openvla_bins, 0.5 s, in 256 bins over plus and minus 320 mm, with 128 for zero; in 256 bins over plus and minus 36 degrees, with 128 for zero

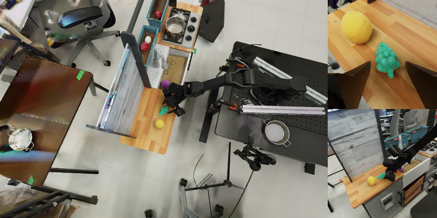R 17 -6 987, -60 51 62, -49 -84 21, 63. Camera 991, 0 -22 -98

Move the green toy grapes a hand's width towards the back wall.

127 129 129 128 128 128 171
